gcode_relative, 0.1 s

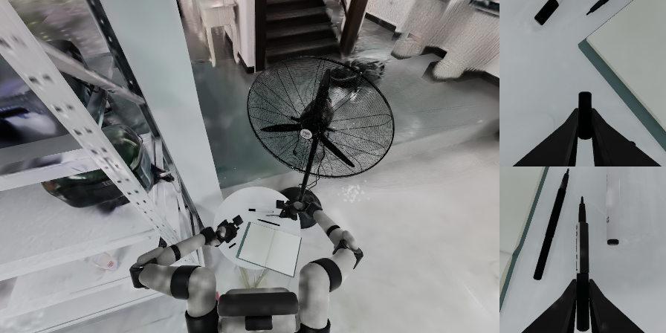R 505 -160 29, 5 58 -81, 100 -10 -1, 12. L 420 105 54, 42 -43 -80, -84 -52 -16, 12. Camera -73 2 1182, 64 1 -77, -3 -100 -3

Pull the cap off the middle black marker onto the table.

T1 G91 G1 X-0.3 Y0.0 Z-3.0 A0.0 B0.0 C0.0 S0.0
T2 G91 G1 X-0.5 Y-0.6 Z-5.3 A0.1 B0.0 C-0.3 S0.0
